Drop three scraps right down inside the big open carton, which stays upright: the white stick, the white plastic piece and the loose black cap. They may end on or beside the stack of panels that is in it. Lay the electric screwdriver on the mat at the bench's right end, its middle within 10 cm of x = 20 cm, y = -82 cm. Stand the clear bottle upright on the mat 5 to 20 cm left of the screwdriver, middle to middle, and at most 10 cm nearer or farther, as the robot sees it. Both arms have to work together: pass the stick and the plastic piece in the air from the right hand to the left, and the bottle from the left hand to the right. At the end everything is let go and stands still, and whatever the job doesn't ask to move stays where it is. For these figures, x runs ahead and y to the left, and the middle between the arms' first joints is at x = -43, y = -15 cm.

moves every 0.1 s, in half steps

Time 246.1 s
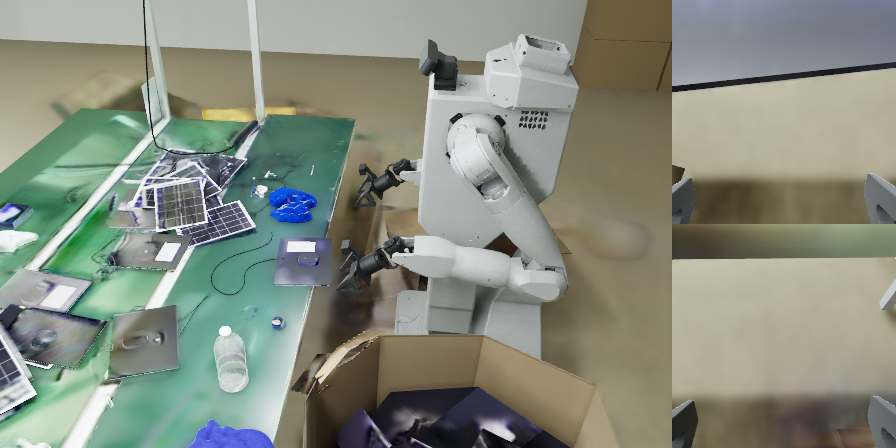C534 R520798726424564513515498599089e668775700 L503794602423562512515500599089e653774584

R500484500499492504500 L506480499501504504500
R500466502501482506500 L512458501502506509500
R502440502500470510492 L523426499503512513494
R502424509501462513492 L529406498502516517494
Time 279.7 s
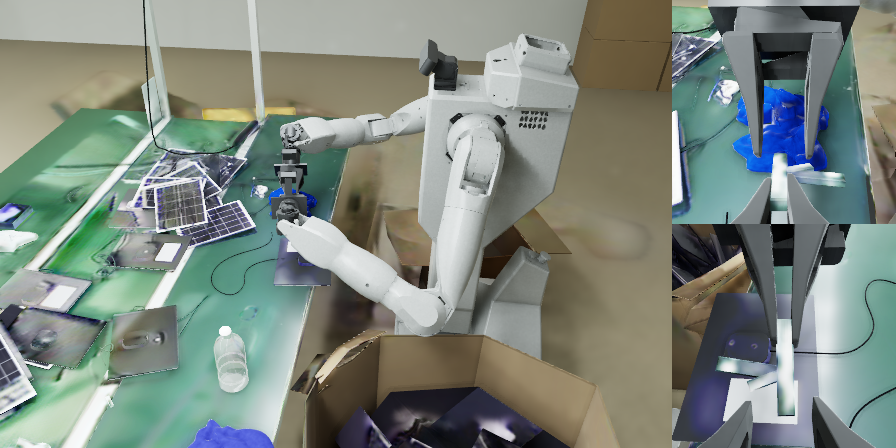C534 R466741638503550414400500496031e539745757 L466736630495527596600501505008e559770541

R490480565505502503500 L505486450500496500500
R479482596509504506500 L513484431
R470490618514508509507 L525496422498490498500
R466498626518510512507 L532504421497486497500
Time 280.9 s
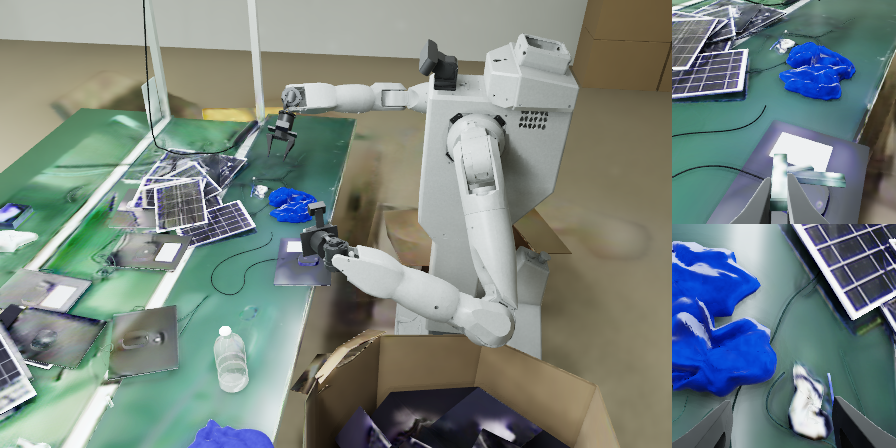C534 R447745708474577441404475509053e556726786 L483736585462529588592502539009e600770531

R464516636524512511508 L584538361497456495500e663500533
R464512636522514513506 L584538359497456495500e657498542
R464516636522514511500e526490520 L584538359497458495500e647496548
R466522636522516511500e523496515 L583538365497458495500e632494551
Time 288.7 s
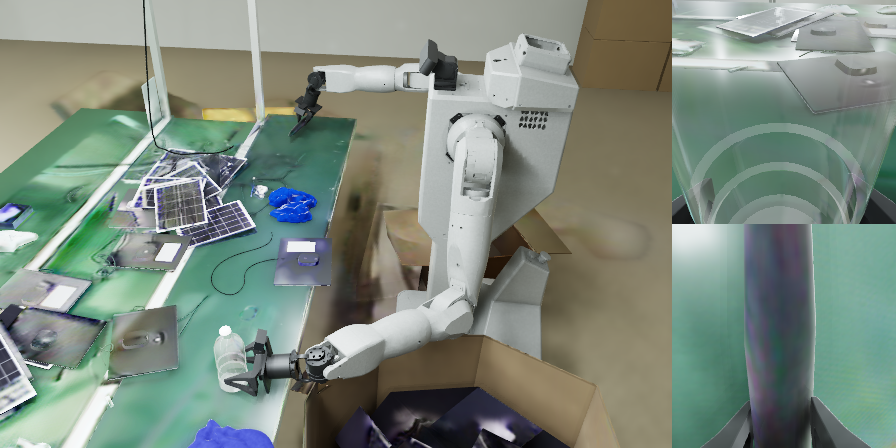C534 R465769834468594509413467536029e588714804 L437767490401513505505500600069e575781552

R537514527 L500500500500500500460
R522512519 L500500500500500500460
R517514514 L500502500500500500460
R508506510 L500500500
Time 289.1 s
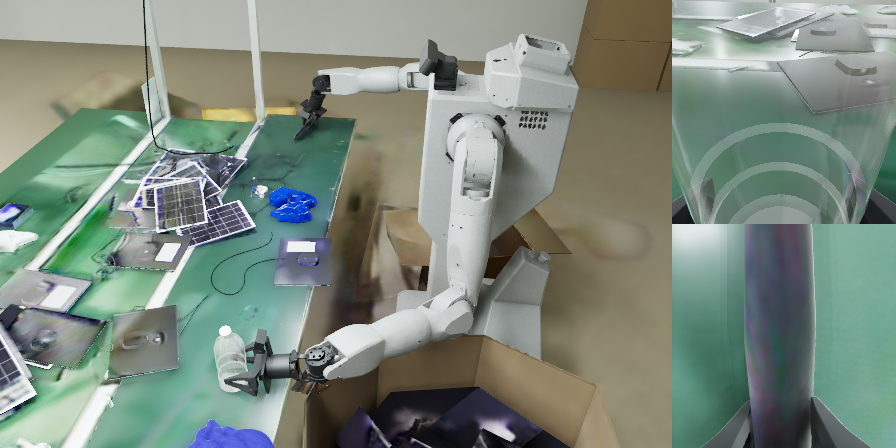C534 R469774836468594509413467536029e592713805 L437767490401513505505500600068e575781552

R504504509
R503504507
R501502506
R502498509
R502498509
R502498509
R500498508
R501500506
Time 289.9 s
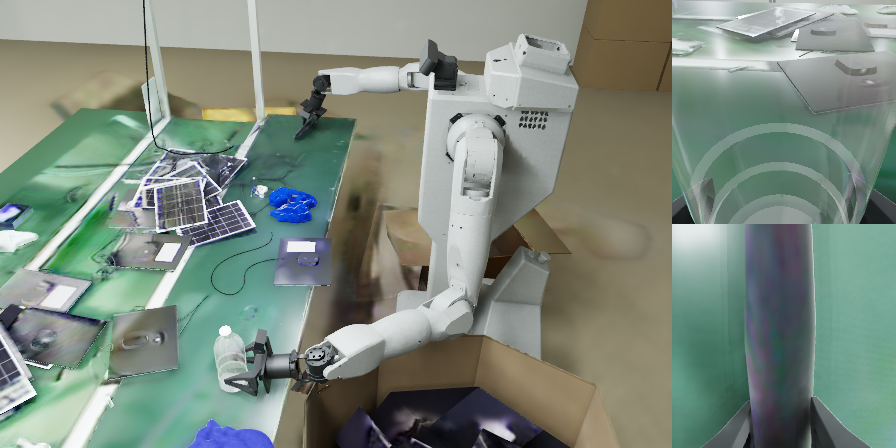C534 R469774836467594508413466536029e592713805 L437767490401513505505500600068e575781552

R501498504
R501498506
hold
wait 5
R502500500500500498514 L501484504
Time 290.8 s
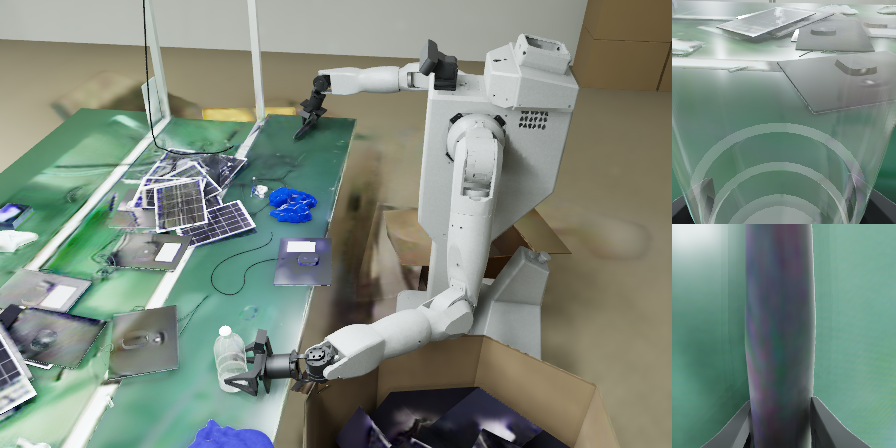C534 R469774836467594508413466536029e592713805 L437767490401514505505500600068e575781552

R502500500500500498507 L501466506
R502500502500500498527 L503444523500502500490
R501500496498498500521 L502424537499506504490
R506490493498498500512 L503422562499512506490
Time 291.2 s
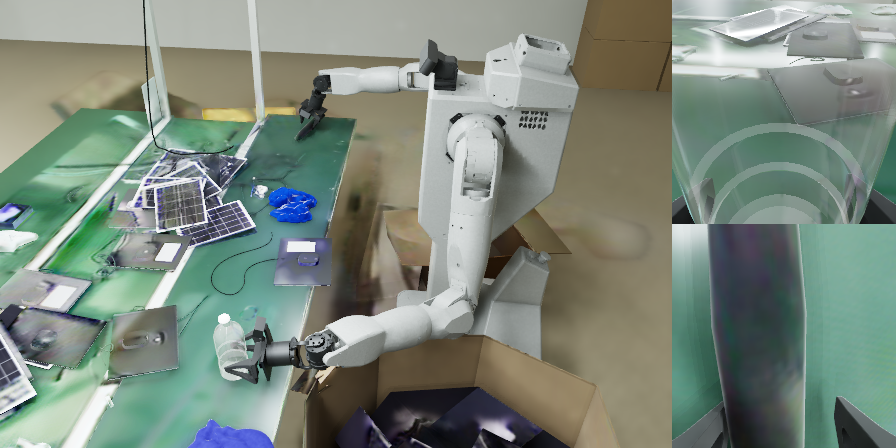C534 R469774837467594510413466536054e593713805 L437759495402516507507499600068e576781552

R510478492 L503436579499516504490
R514458491 L506456604499524504490
R519442490 L508470621499528504490
R518442481492498500500 L511480627500528502490
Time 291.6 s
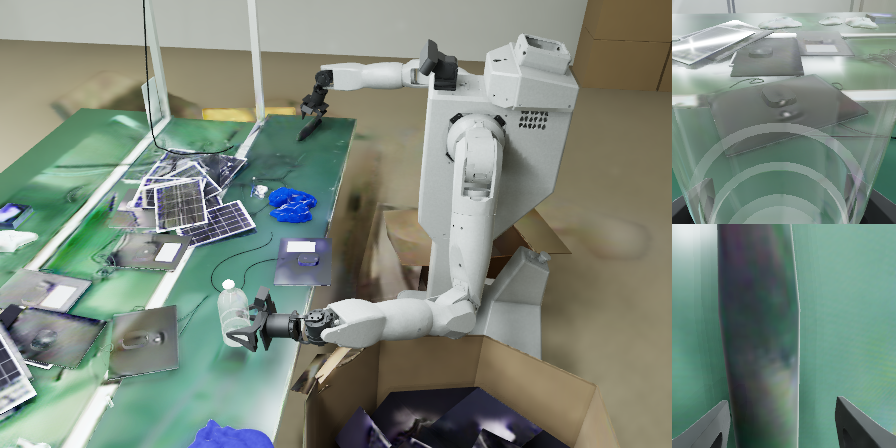C534 R472767835467594508413466535055e596709806 L438751515404515522522501597068e578782553

R514444472487496501500 L510484631502528502490
R507452457483494502508 L510484631502528502490
R502458443477492503508 L510480631502530502490e518504502
R498464434473490502510 L513478630501530504490e515502497
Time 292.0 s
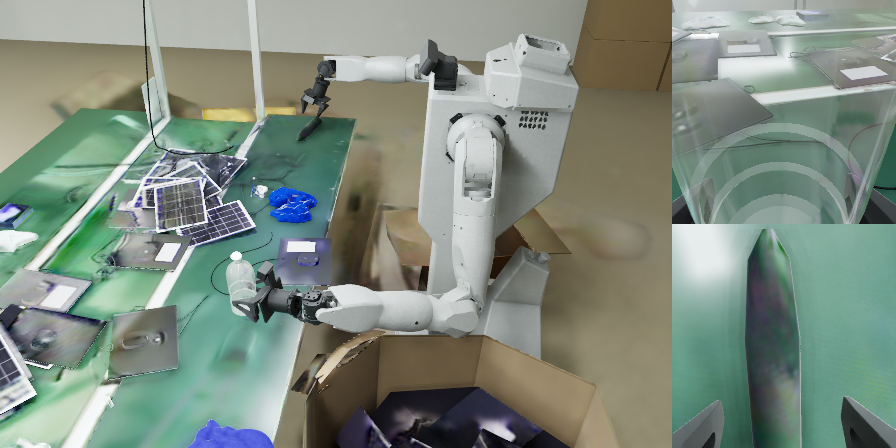C534 R472758826465593494412469537063e598706807 L439751543410516542542499591068e582784556

R495466429471490504507 L513476626499528504490
R494466425469490503509 L512476625499528504490
R496466425469488503507 L510476631502530502490
R495468427471488504509 L510476631502530502490
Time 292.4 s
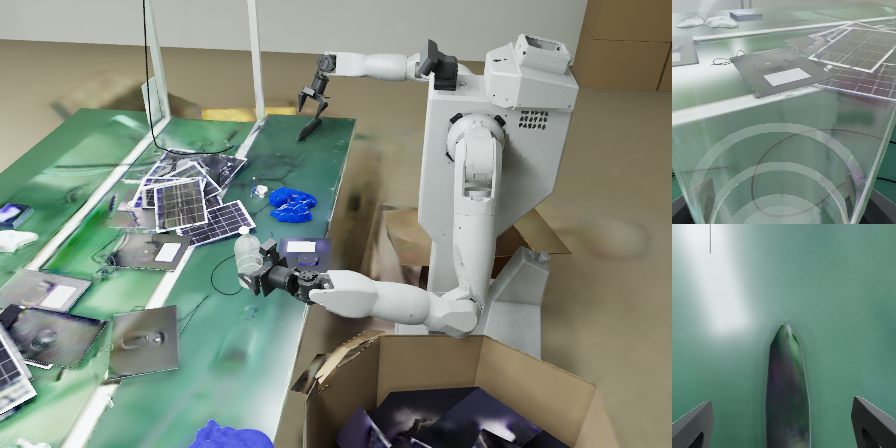C534 R471750812462588472411474537073e598706807 L441751569421516559559499581068e582784557

R496468425471490504506 L509472629501528504490
R496468425469488503509 L509470627503528507490
R496472423469488503507e491520494 L510470625503530505490
R494476423469488503509e491524494 L511472627501528504490
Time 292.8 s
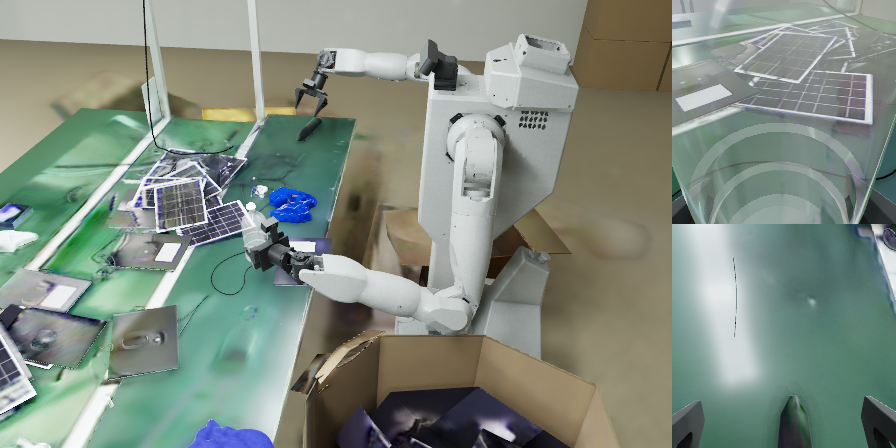C534 R469741798461578452410477537083e597707807 L443749595434516573574499567068e578785560

R496486417467488503507 L511472627501526504490
R498496416467488501506 L513474626503524505490
R497492420469490501500 L514478624503522505490
R497492421469492503500 L515482626503522503490e470502526
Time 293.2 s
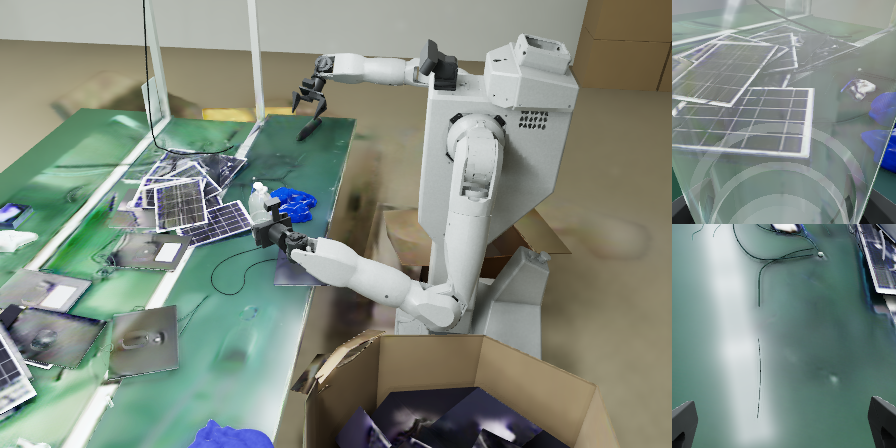C534 R468738782463564433408484536089e596711806 L445748621447516583584499554068e572785565

R494490423467492503500 L517482629503520503490e467500528
R494498423467492503500 L515480626503518505490
R495502419467492503500 L514480622503518505490
R497502420467494503500 L514482624503518503490
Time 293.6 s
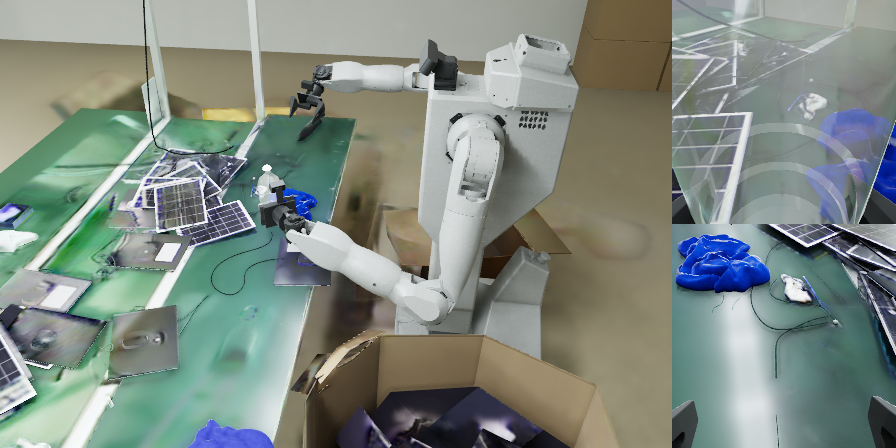C534 R466736768464546419407490535089e595716804 L449749648459516590591499541068e566786572

R497500421469494503500e491550484 L513482626503518503490
R496498423469492503500e488554479 L513482626503518503490
R496504417465492503500 L512482625503520503490
R498512416465492501500 L512480625503518503490
